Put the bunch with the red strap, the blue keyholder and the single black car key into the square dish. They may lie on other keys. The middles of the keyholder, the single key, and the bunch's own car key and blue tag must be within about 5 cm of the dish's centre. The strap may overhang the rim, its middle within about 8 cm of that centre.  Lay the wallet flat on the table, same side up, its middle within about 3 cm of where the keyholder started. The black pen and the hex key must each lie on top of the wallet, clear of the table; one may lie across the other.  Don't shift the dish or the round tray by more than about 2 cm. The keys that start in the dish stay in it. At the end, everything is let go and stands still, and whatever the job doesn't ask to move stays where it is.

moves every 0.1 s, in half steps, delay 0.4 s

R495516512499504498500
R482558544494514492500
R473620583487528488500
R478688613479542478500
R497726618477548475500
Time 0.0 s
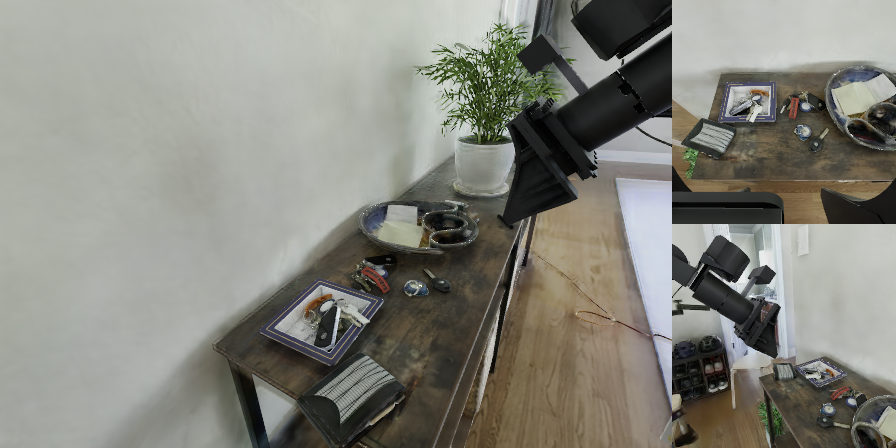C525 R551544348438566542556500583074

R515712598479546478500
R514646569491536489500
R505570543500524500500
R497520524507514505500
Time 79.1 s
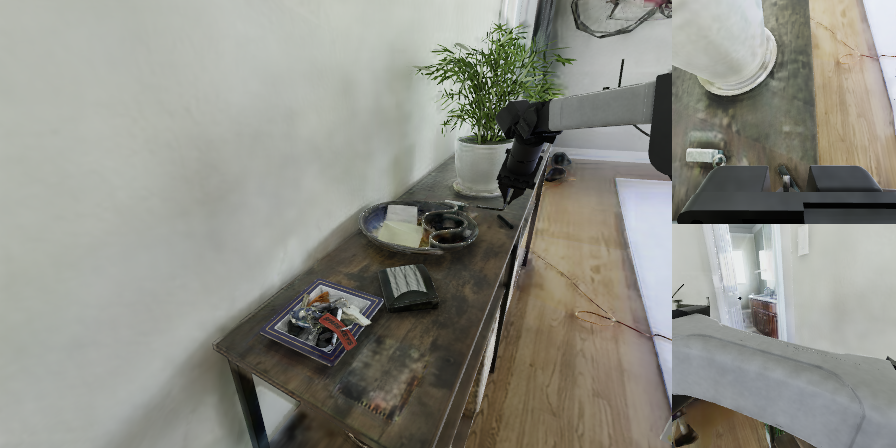C525 R601583446522576561582519446005

R502524490493500498495
R504528489493500498495
R505526490493502498495
R505524490493502498495
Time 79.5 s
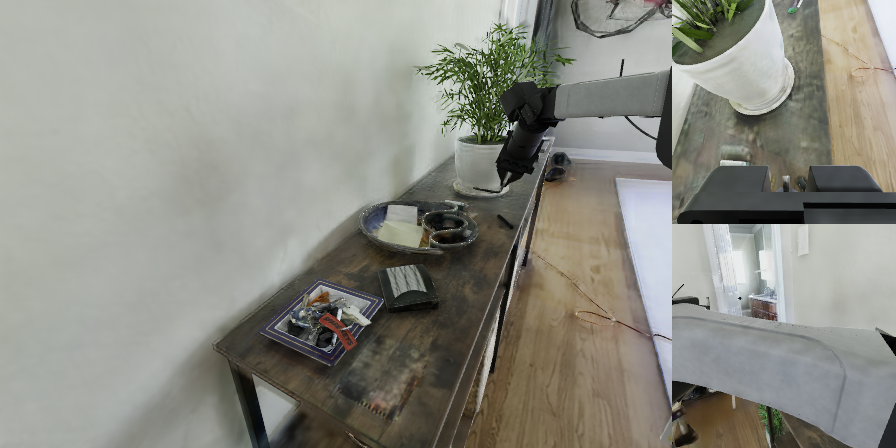C525 R599574451520570569582527449005

R503512495
R503512495
R503512495
R503512495
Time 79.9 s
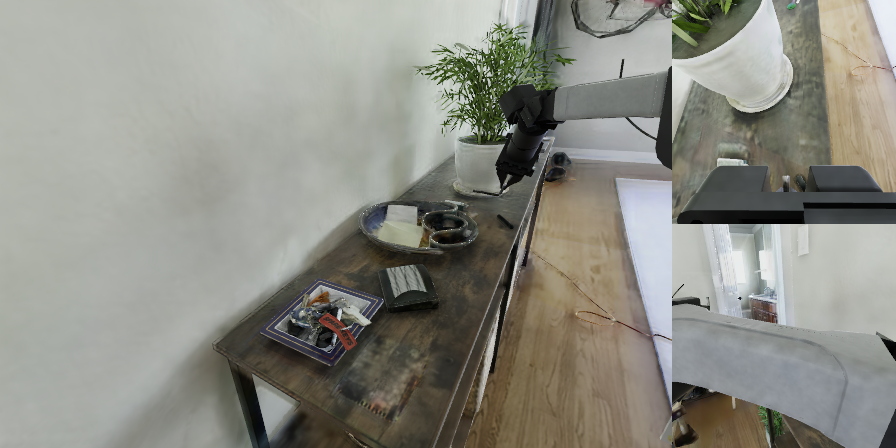C525 R599575450520571568582526449005

R503510495
R503510497
R503508497
R502508499
R501506502
R500506503
R498506501
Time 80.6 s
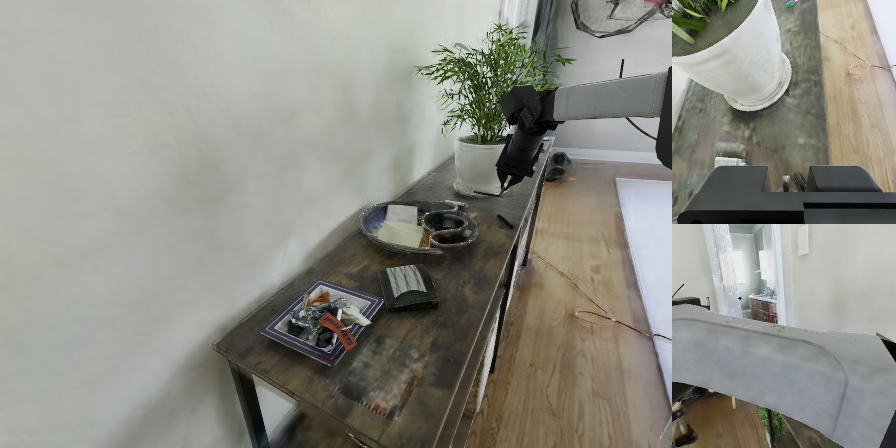C525 R599576449520572567582525448005

R498476501504500502495
R498444501511500504495
R494418492515498503495
R490390485521496503495
R476382463523492502495
R463382447521488500495
R466404460520490502495
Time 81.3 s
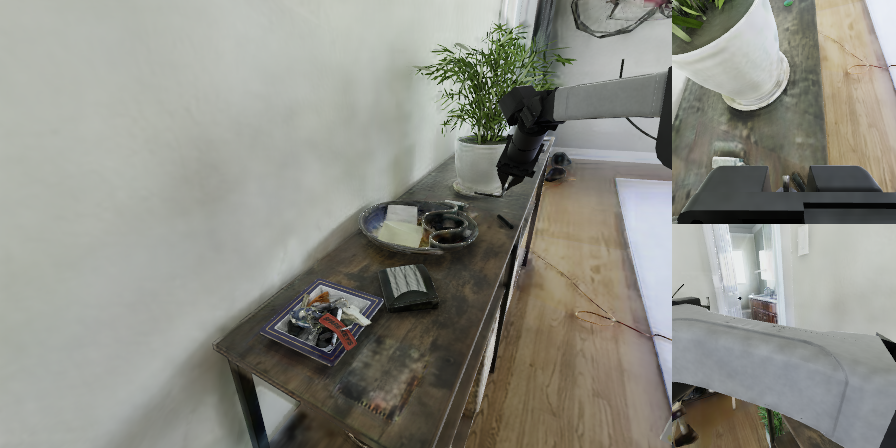C525 R600576449521572566582524448005

R461438463514488498495
R461470457509486495495
R463490444502486493495
R454490439502484493495
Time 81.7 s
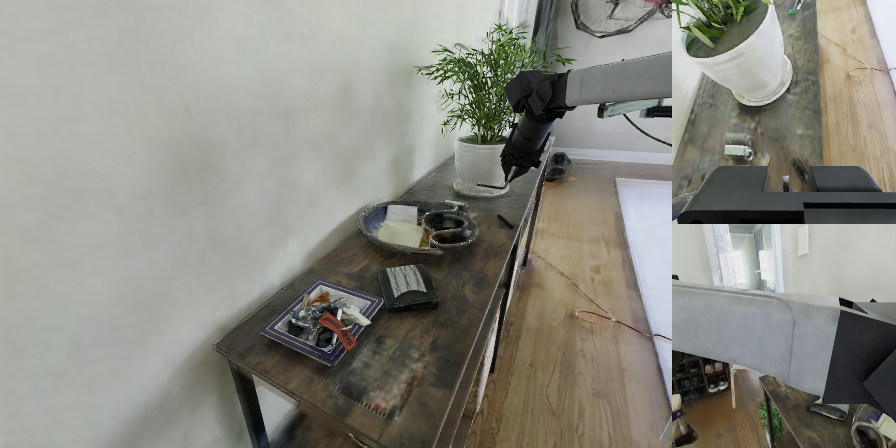C525 R597567442519570569583526451005

R451480445505482493495
R451476445508482494495
R450478448506484495495
R452486449505484493495
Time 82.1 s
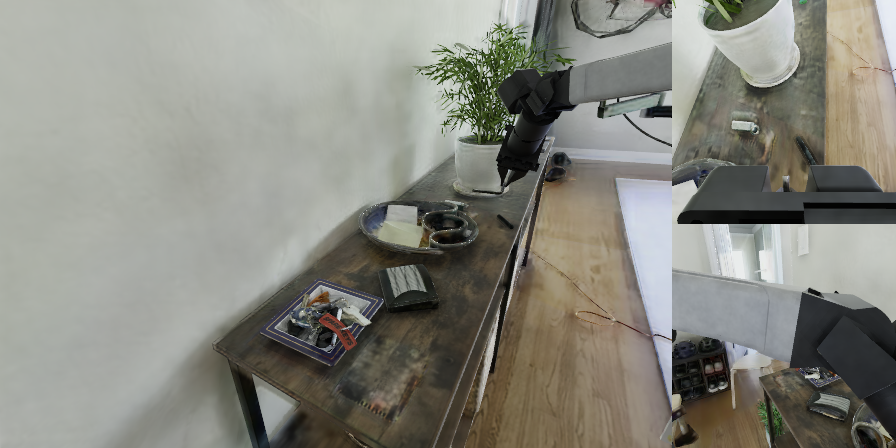C525 R590568432516572568587522456005

R450492450502484493495
R466486466505488496495
R463486466505488496495
R461484463503488495495
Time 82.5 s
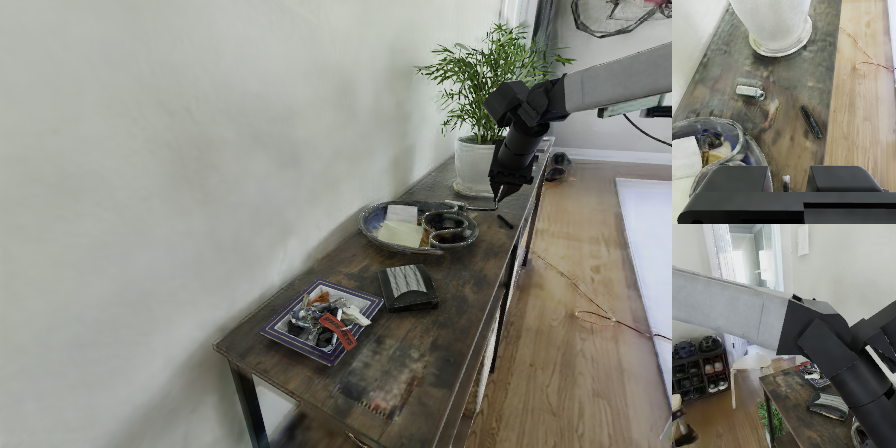C525 R581572421513574565592515464005

R448488455502486493495
R459482464505488496495
R455484459503488497495
R455484459502490496495
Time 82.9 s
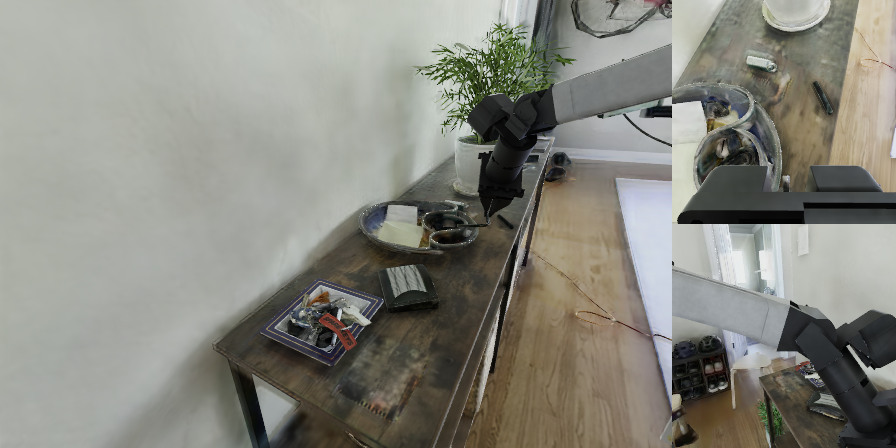C525 R574577414512577563595510470005

R449480459503490495495
R436484455503486495495
R427488454502486496495
R430492460500488497495
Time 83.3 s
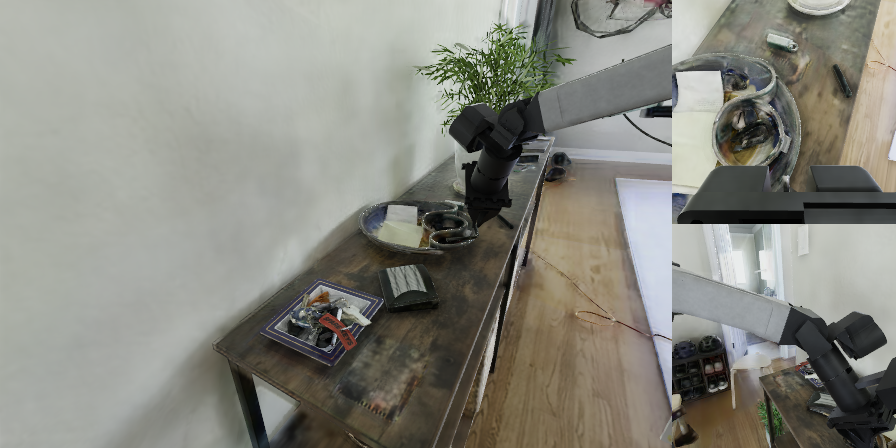C525 R565579407510577563597505478005

R431496464500488497495
R432504466499488496495
R435508466499488493495
R436508468498490494495
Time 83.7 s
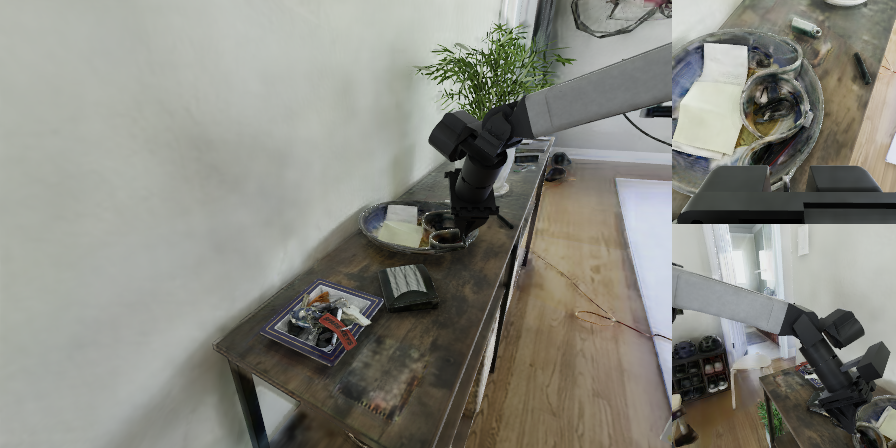C525 R555580398507578563599501487005

R445504473499492496495
R456500479500494497495
R469498485500496497495
R475502492500498497495
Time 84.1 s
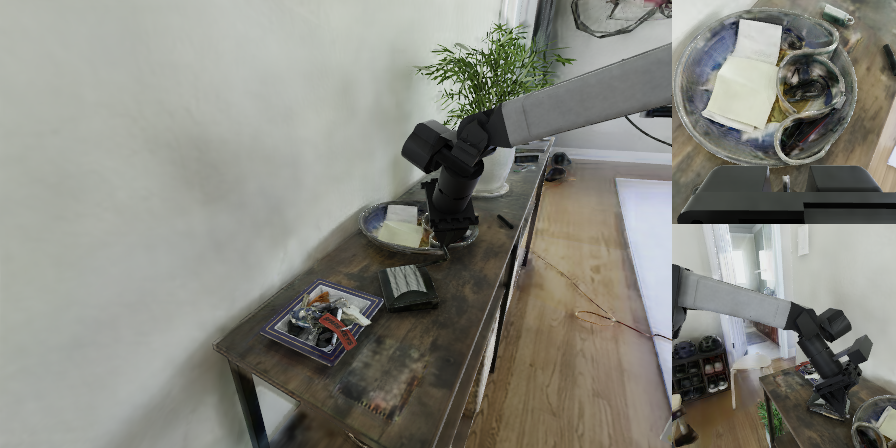C525 R543582391505578562600498496005

R481506496500498497495
R483508499
R487506500499500498495
R490504503
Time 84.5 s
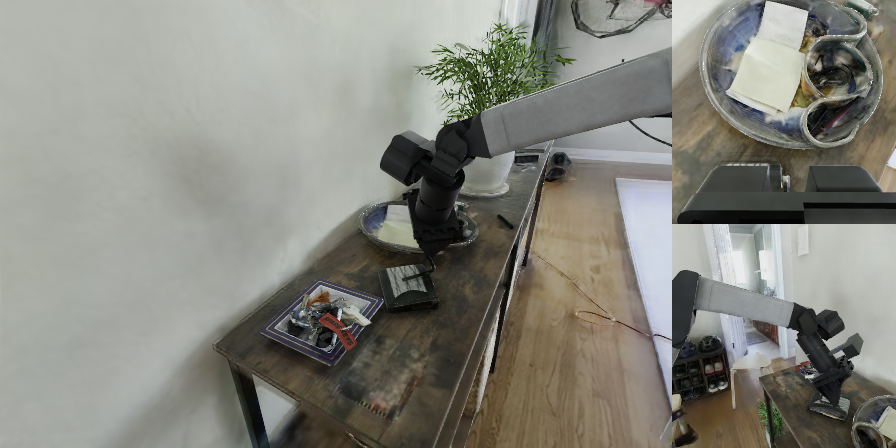C525 R536584386504579561600495500005

R490504506500500500495
R491506505
R491508505499500498495
R491504505
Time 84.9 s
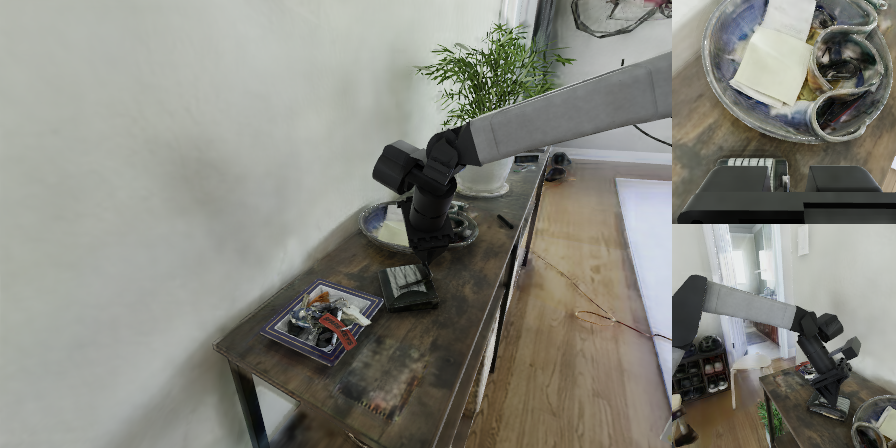C525 R534587385505580560600492502005

R491500505
R493500504
R493500504
R493500504501500502515
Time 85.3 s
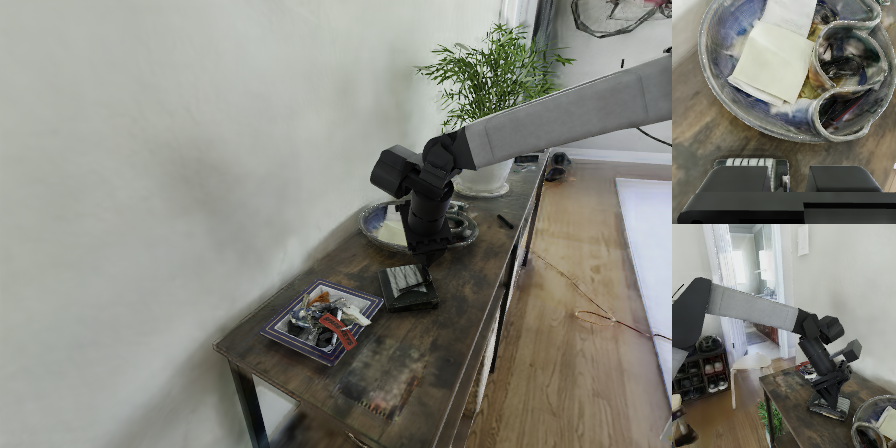C525 R534588385506580559600491502005

R494500502501500502515
R496500501501500502514
R496498501
R497496503
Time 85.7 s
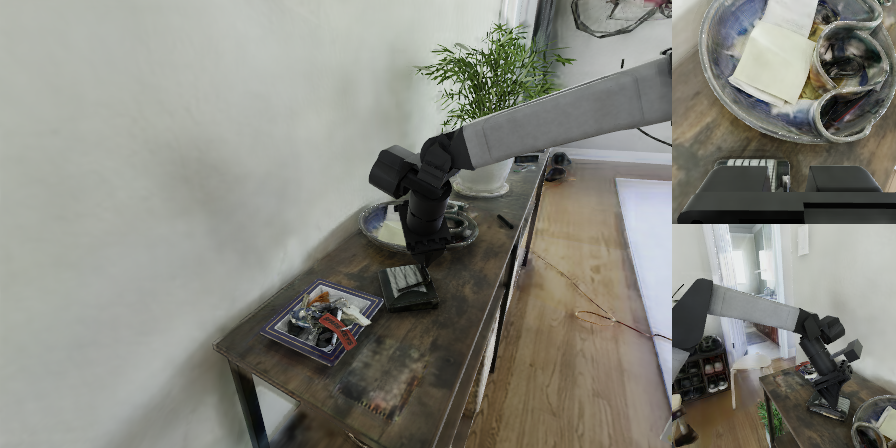C525 R534588385506581559600491502005

R497496503
R497496503
R497496503
R497496503
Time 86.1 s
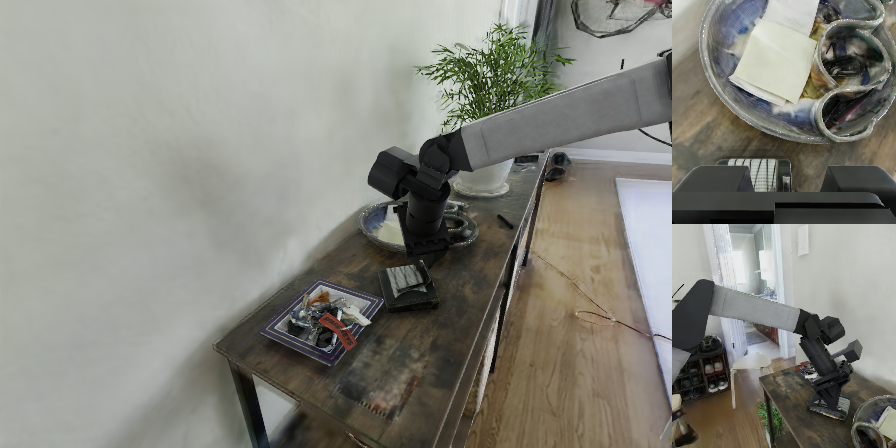C525 R534589385507581559600491502019

R498496501
hold
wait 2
R498468501504500507500
R497440503508500512500
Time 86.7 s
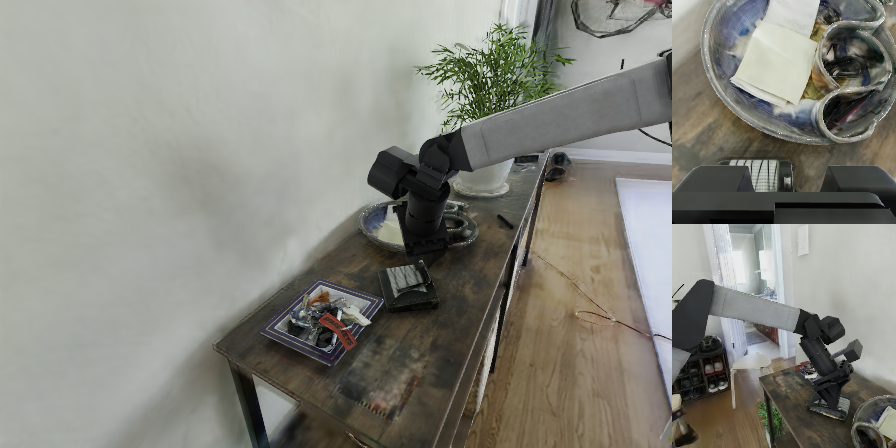C525 R533589386506580559600491502019

R497414500511500517500
R497392497515500521500
R505396493514500520500
R514416491513500515500
R539460503502500506500
R563494515
R577512532490498495500
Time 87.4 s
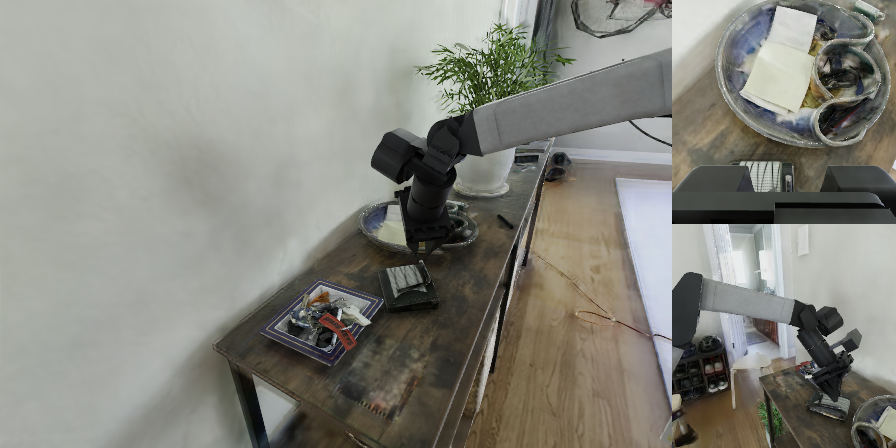C525 R532579386501578563600498501019

R590514544488498495500
R583504548489496496500
R576498543489494499500
R572494539489490499500
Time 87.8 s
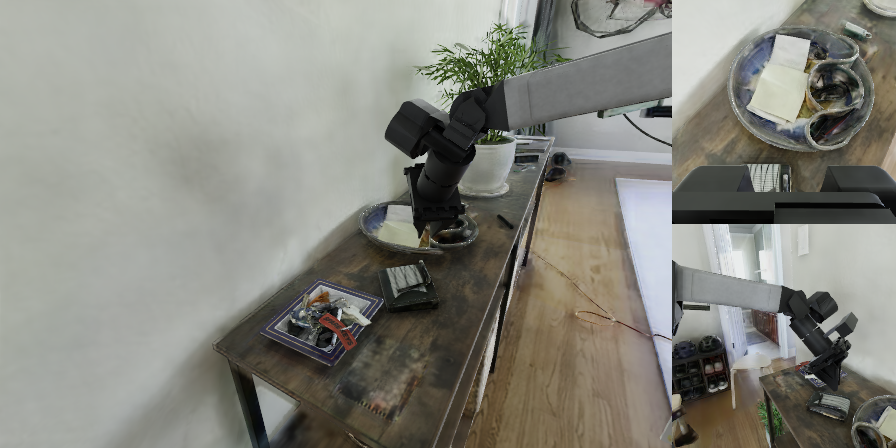C525 R536573387498575566600502501019

R571494537488490502500
R575492539488490502500
R576488540490490503500
R572486539491490502500
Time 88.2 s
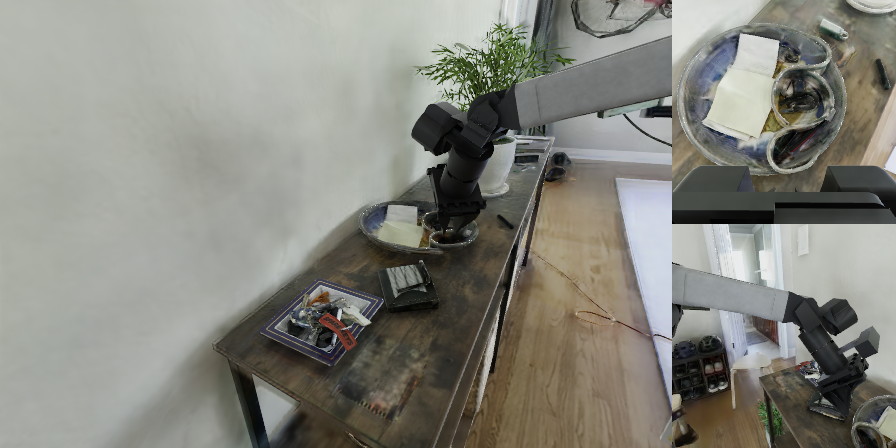C525 R549576396503579562600498498019

R569486541493490504500
R567488545493490504500
R564492548493490504500
R567506548490490503500
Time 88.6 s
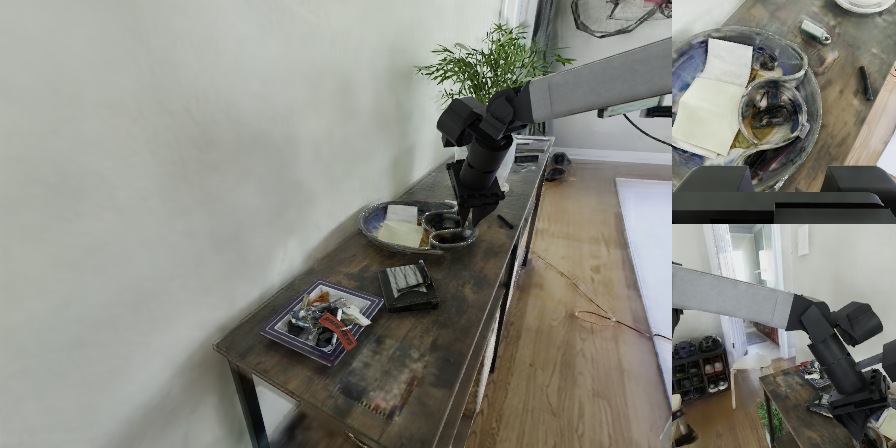C525 R562577403503582557600497498019

R567524545486490502500
R566536538483490499500
R566542538483490499500
R565540537483490499500
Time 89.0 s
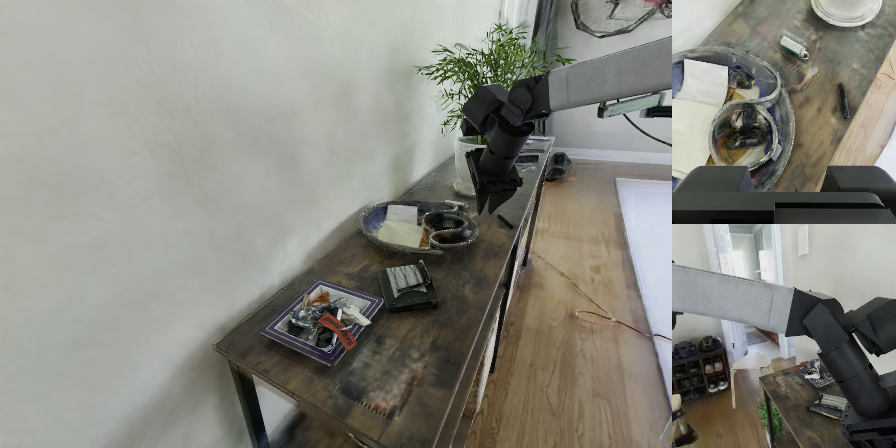C525 R573573412502582557600500498019

R564538538484490500500
R559538536484490500506
R553536529484490500506
R545534519484492500500
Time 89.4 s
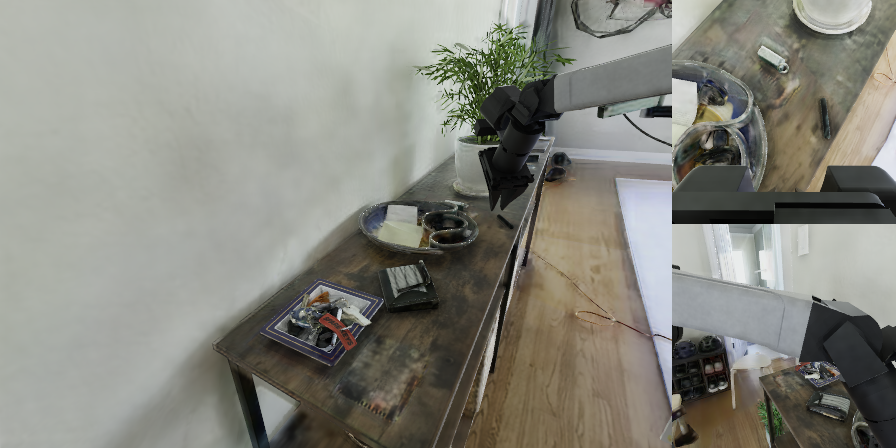C525 R583577421502584555600499498019

R537532510486492502500
R529526504486492502500
R527524501487492500500
R524522501488494502500
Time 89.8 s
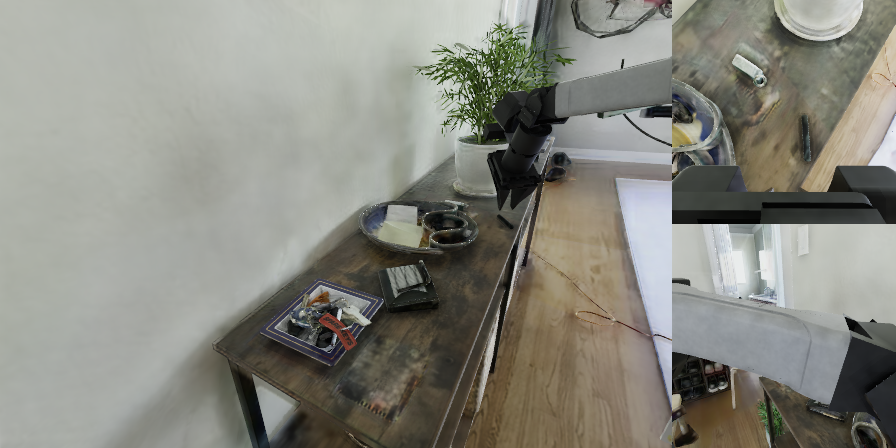C525 R593581430502585552600499498026

R523522499488494502500
R521522498488496502500
R523522499488496502500
R523522496488496502500
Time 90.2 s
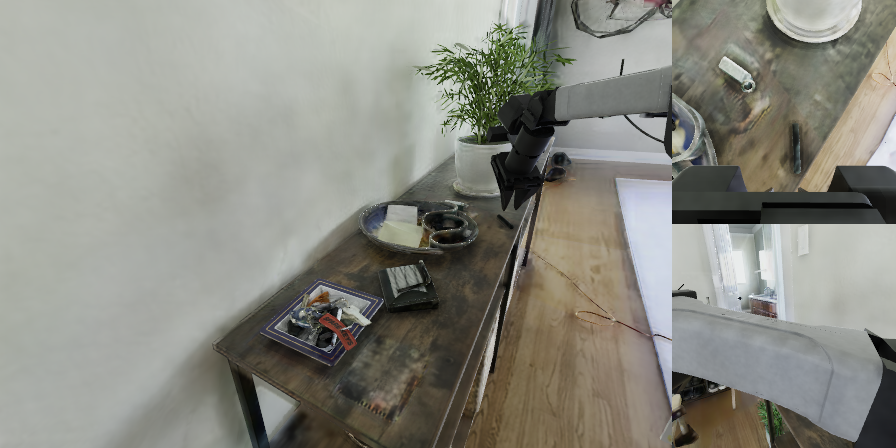C525 R596583433501586551600499500026

R522522495488496502500
R518520490488496502500
R514518488490496501500
R510516487490496501500
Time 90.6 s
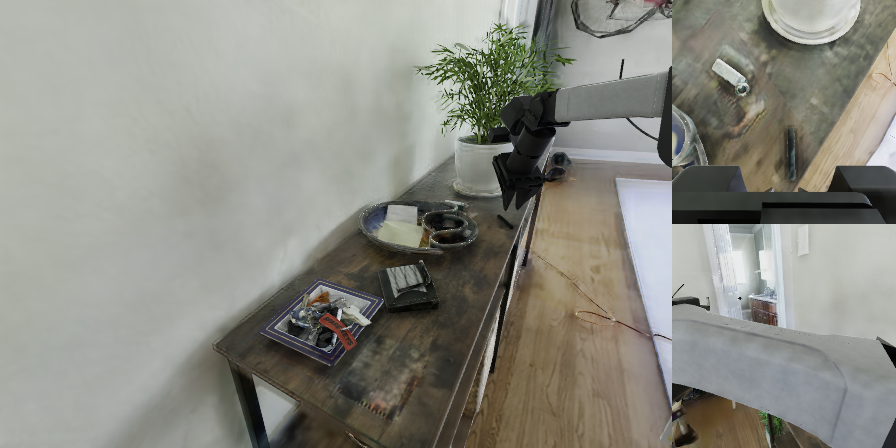C525 R598584435501587550600499500026

R508516488491496502500
R508516488491496502500
R509514489491496502500
R508514491493498501500
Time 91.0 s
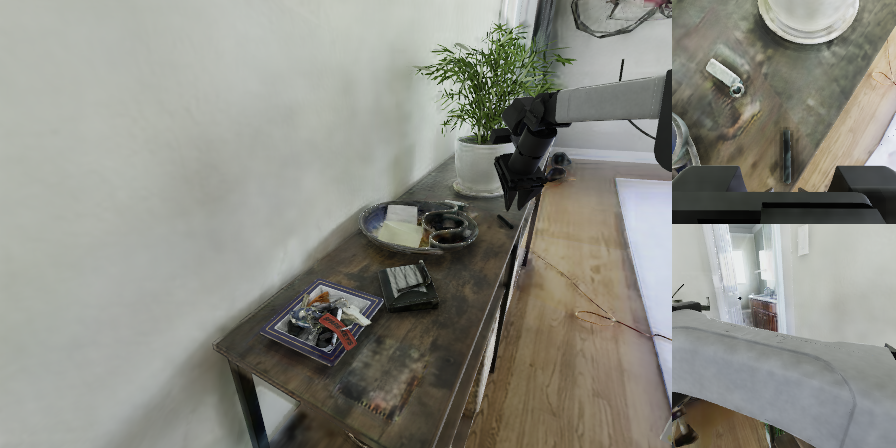C525 R600585436501587549600499500026

R506512492493498501500
R503506495
hold
R498496501
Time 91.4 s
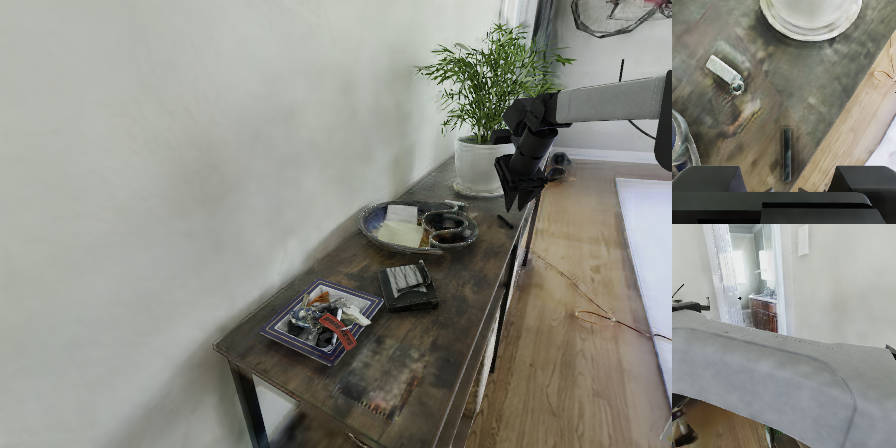C525 R600585435500588547600499502026

R498494504
R498494504
R500496503
hold
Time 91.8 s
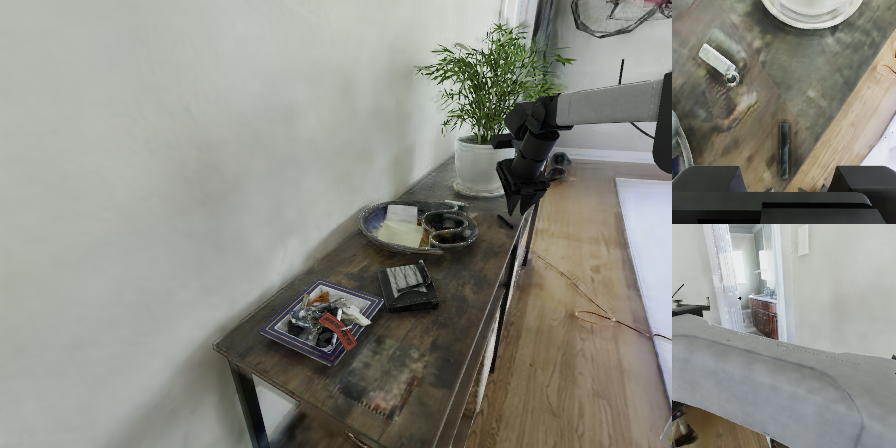C525 R601587434499590544600500503026

hold
hold
R499514517502502499500
R499526533503502500500
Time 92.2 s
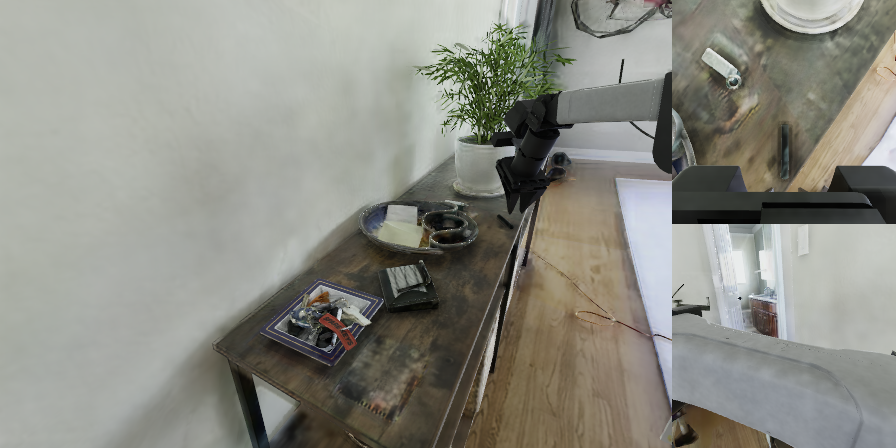C525 R601586435499589545600500503026

R499526533
R500530528
R502524524503502500500
R502516527
R504510520
R503510519
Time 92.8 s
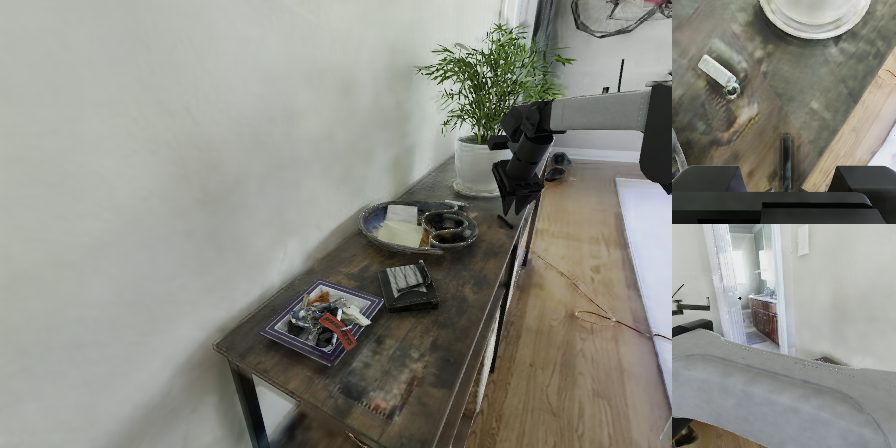C525 R600590439499589546600500503026

R503512513502500499500
R503514510
R502518509499500498500
R504520505
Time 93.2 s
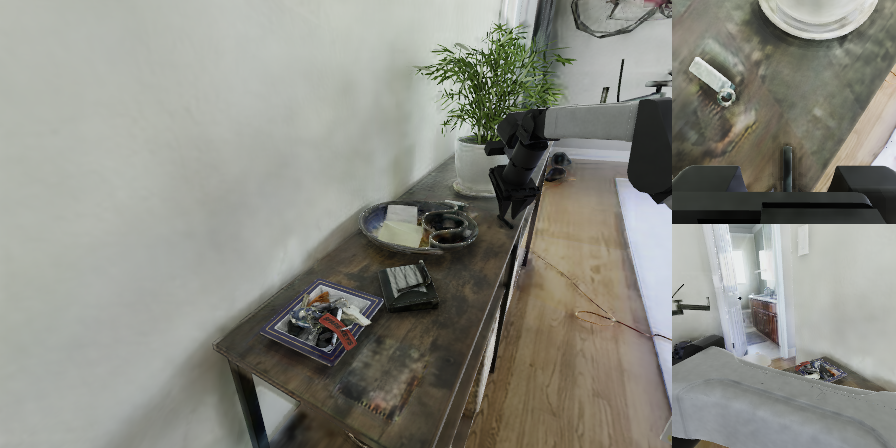C525 R600593441499589547600500502026

R504520505
R504514502
R504510502
R504508502
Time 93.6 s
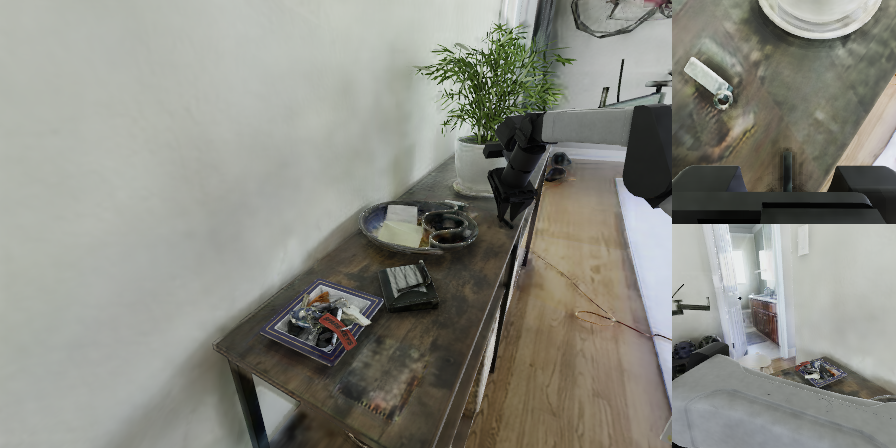C525 R600595443499589546600500503026

R504510502
R504510502
R504510502
R504508502
R504504502499502498474
R503504500499502498474
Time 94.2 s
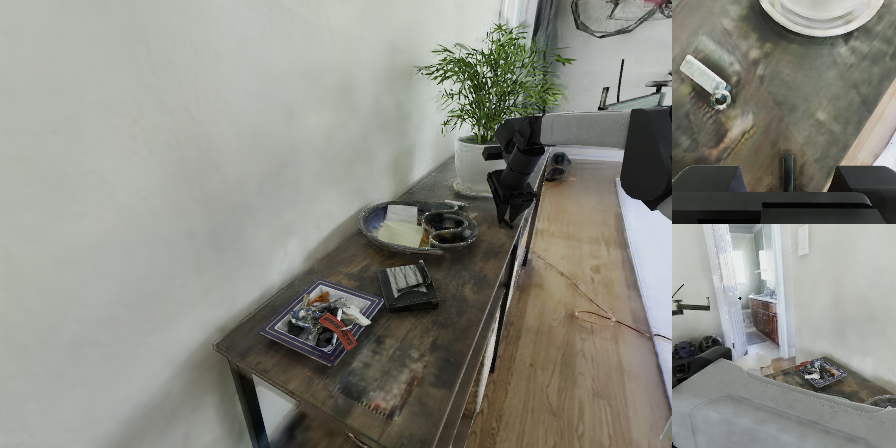C525 R600596443499589546600500503026

R503504500499500498488
R503504500499500498493
R503504500499500498493
R503504500497500500493
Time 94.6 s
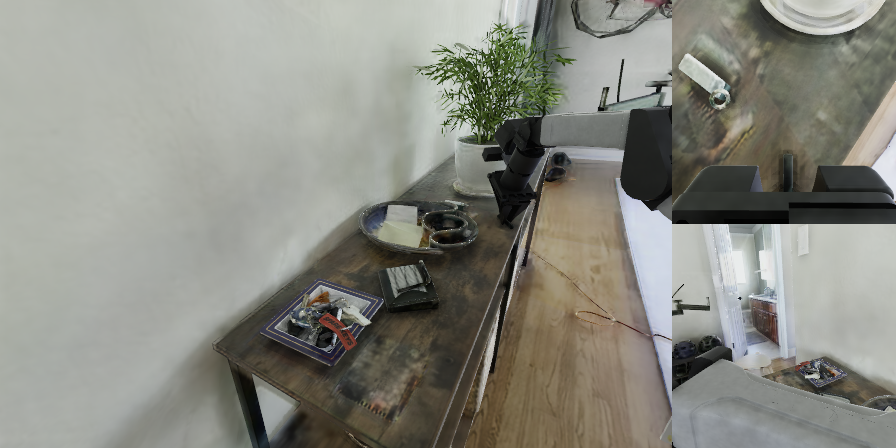C525 R600597443499589546600500503010

R503504497
R502504493
R502504490
R501504489
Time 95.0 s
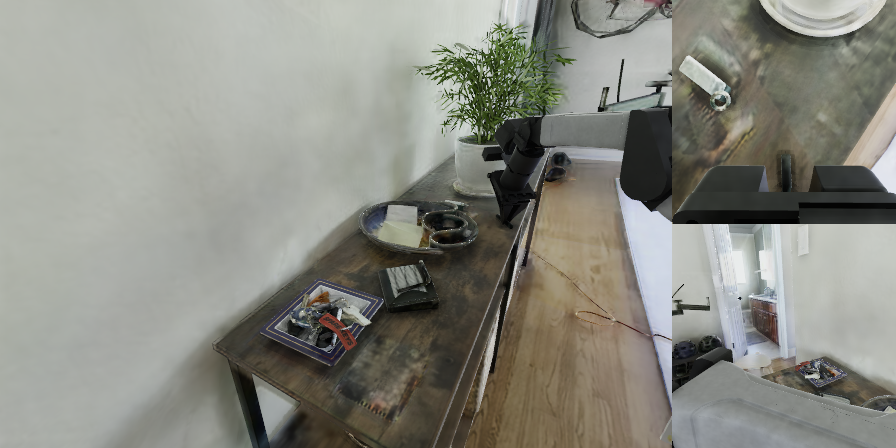C525 R600597443498589546600500503007

R501504489
R501504492
R501504492
R501504492
R501504492
R501502492
R501504492
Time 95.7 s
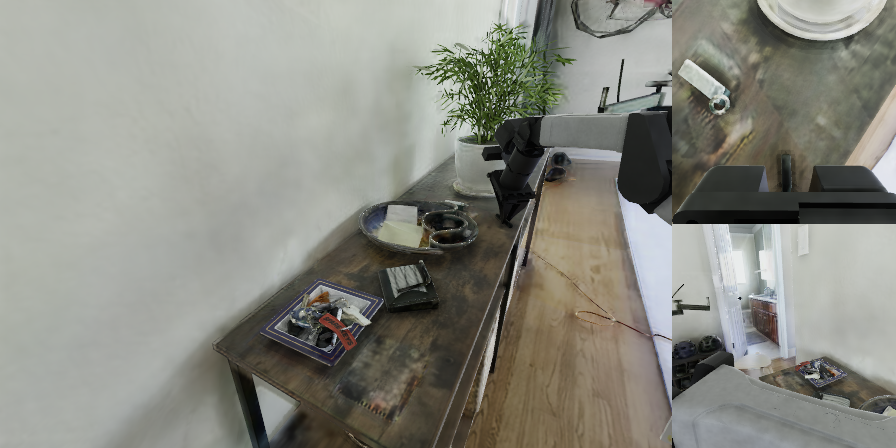C525 R600597444498588547600500503007

R499504493
R499504493
R500504494
R500504494
R500504494
R500502497
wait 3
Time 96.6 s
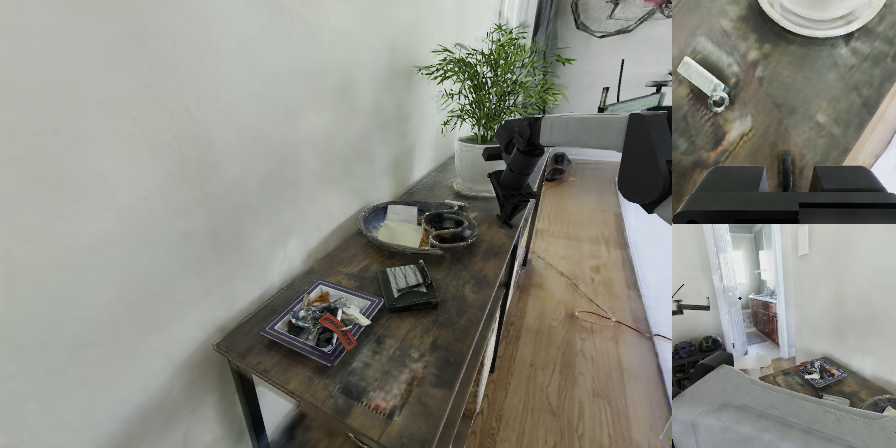C525 R600597443499589546600500503007

hold
hold
hold
hold
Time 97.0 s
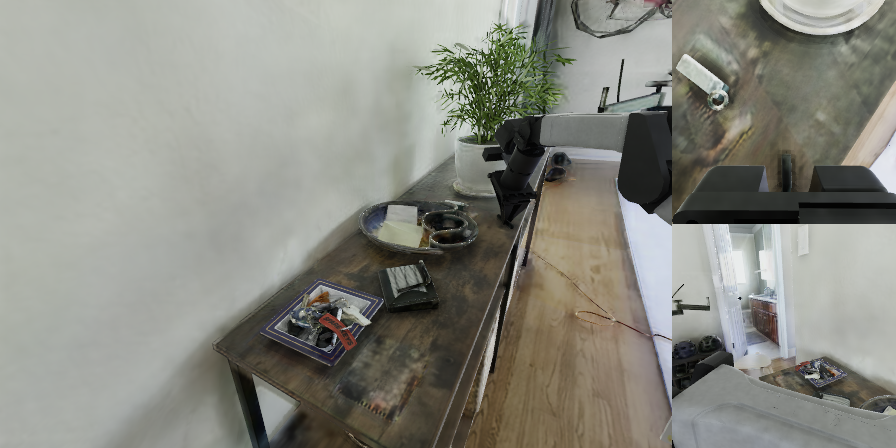C525 R600597443499589545600500503007

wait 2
R497476503508500501493
R496416498518500503493
R495358491529500504493
R493334495536500506493
R490338519542500506493
R485360541545500507493
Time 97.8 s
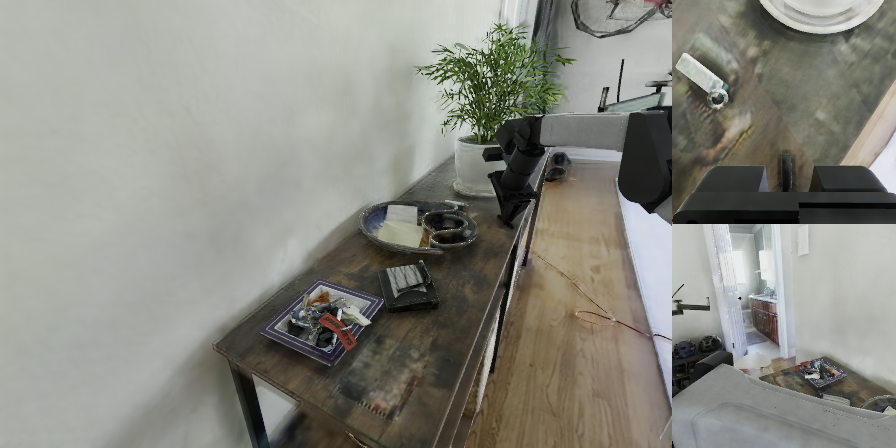C525 R600597442499589545600500503007

R485396547539500506493
R487426540531500505493
R487434534528500505493
R486432536528500505493
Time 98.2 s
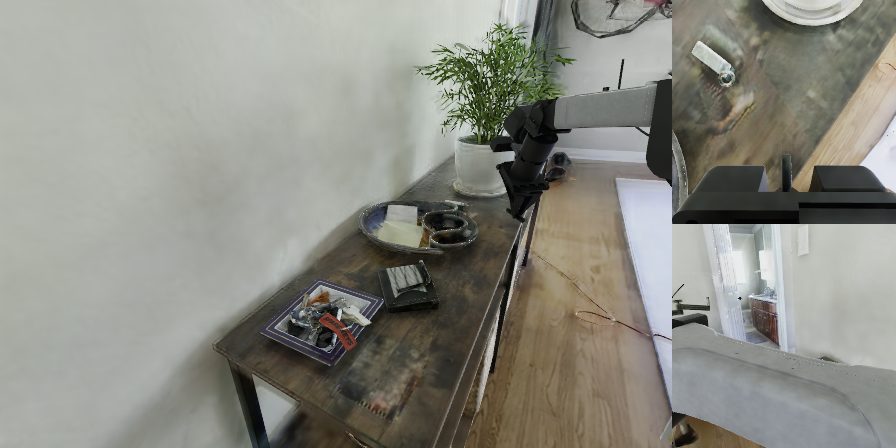C525 R601587435499589545600500503007

R487432534527500504493
R489432533527500504493
R494446526521502503493
R494468518513502502493
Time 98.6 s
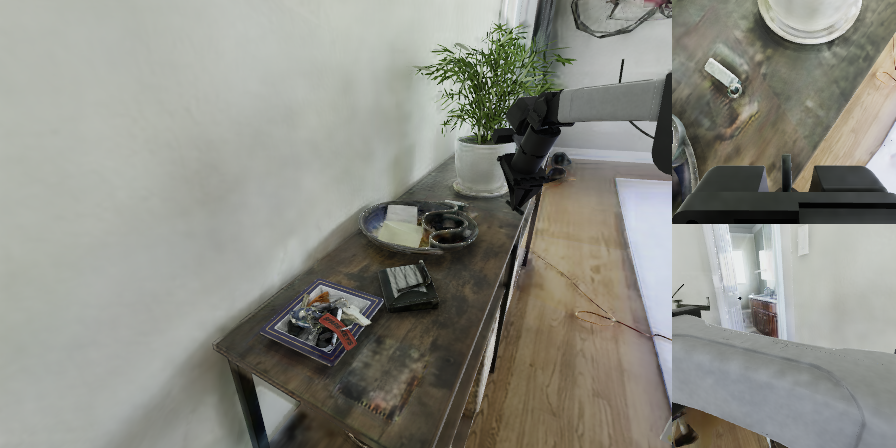C525 R601585437498588548600500503007

R496498508
R497516500
R497518497
R497518497
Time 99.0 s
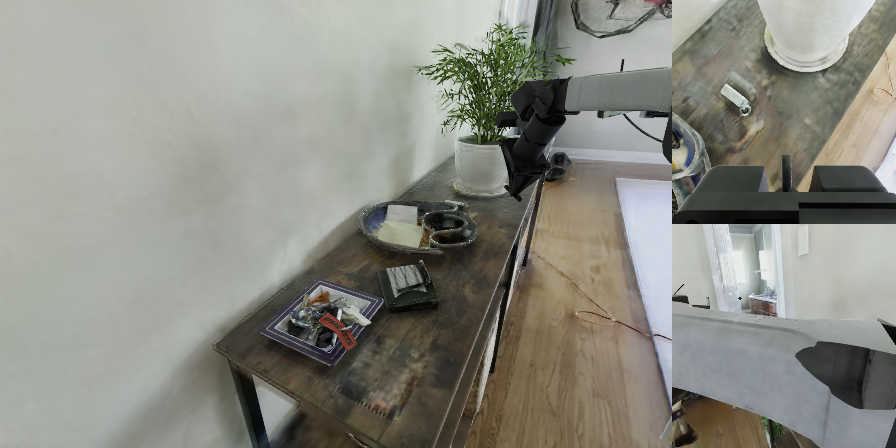C525 R601575441497581558600502503007

R499520496
R499522496493500498493
R500522494493500498493
R500518494
